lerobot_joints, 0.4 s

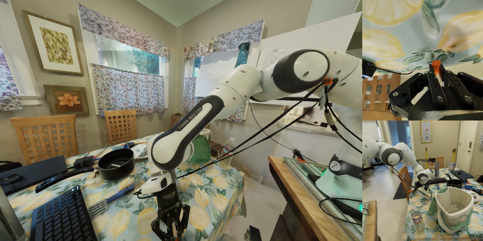R joints 9 65 16 -78 20 118 -135, 523 342 27, -50 39 -77, -62 -79 0, 16. Camera 449 524 477, 39 -88 -26, -91 -41 4
{"j1.pos": 9.5, "j2.pos": 64.9, "j3.pos": 16.0, "j4.pos": -77.8, "j5.pos": 19.7, "j6.pos": 118.1, "j7.pos": -134.7, "grip.pos": 18}

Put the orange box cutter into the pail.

{"j1.pos": 7.8, "j2.pos": 37.7, "j3.pos": 13.0, "j4.pos": -103.6, "j5.pos": 20.9, "j6.pos": 127.9, "j7.pos": -116.0, "grip.pos": 0}
